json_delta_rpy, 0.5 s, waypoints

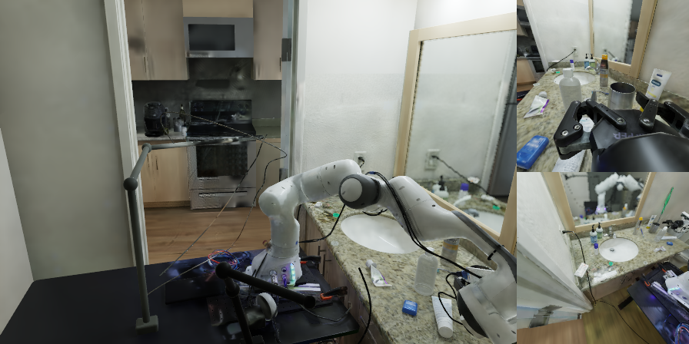R 473 -428 124, 56 82 -10, 83 -56 2, 89. Camera -408 -1120 744, 25 92 -30, 97 -26 0

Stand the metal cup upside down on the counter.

{"arm": {"position": {"x": 32.5, "y": -4.6, "z": -2.1}, "rotation": {"roll": 2.8, "pitch": -0.6, "yaw": -2.6}}}
